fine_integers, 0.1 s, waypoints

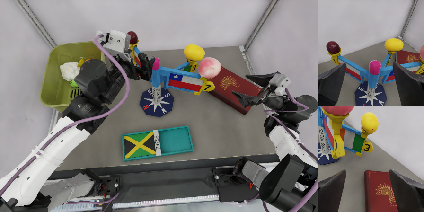R 313 -316 266, 73 68 6, 64 -71 28, 83. L 358 69 412, 87 -49 4, -50 -87 5, 88. Camera -33 32 816, 45 -3 -89, -7 -100 -1
31276,-31635,26587,-16957,-9602,-20117,8265,35801,6878,41219,18829,-4427,19298,8780

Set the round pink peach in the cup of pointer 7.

31277,-31641,26618,-16972,-9561,-20068,8274,35659,8253,42701,18852,-3920,19430,8832
